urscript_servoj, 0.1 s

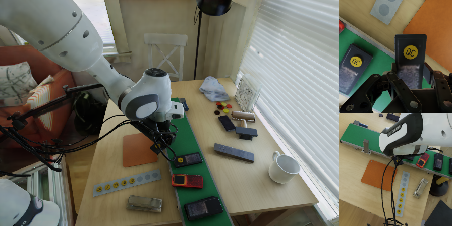R joints 9 18 -4 -136 0 154 -8, 506 45 90, 1 -1 -100, -26 96 -2, 50. Camera 303 -359 679, 38 63 -68, 85 -53 -2
servoj([0.1639, 0.3098, -0.0716, -2.3790, -0.0030, 2.6948, -0.1460])
rq_move(111)

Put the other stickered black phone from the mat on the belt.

servoj([0.1534, 0.4245, -0.1024, -2.2239, 0.0687, 2.6383, -0.0006])
rq_move(167)
